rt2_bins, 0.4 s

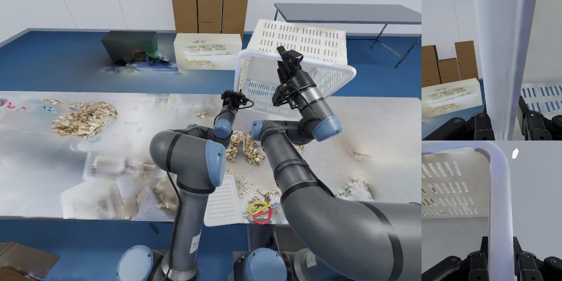R 565 -254 648, 86 37 35, -40 6 92, 25. L 768 -160 358, 96 -29 1, -29 -95 -8, 28. Camera -67 -30 923, 65 1 -76, 2 -100 1

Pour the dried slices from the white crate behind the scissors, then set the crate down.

0 134 140 133 128 135 125 255 128 140 128 130 134 128 254
